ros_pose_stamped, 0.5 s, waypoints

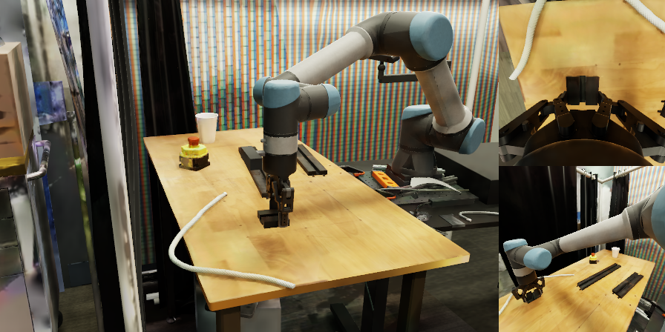R 601 478 68, 0 0 -100, 7 -100 0, 60. Camera 836 1434 530, -16 -93 -33, -98 17 0
pose: {position: {x: 0.6005, y: 0.4777, z: 0.0682}, orientation: {x: 0.999, y: 0.033, z: 0.000, w: 0.001}}
gripper: {position: 0.0597}

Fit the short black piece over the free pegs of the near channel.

pose: {position: {x: 0.5686, y: 0.3296, z: 0.0789}, orientation: {x: 0.970, y: -0.242, z: -0.001, w: 0.001}}
gripper: {position: 0.0195}
